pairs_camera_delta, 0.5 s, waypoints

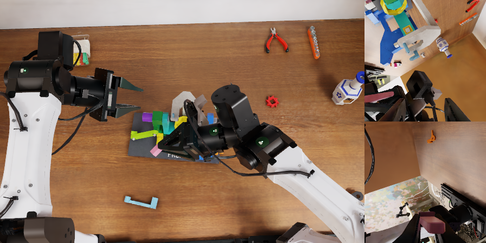R -39 56 677, -91 19 36, 41 45 79, 13. L -100 -51 667, 78 6 62, 17 -98 -13, 36. Camera 906, 1 -36 -93

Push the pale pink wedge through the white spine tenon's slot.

R: position x=+0 y=-7 z=+15 rotation rx=-3.3 ry=-0.7 rz=+0.3 grip=-13 | L: grip=+1
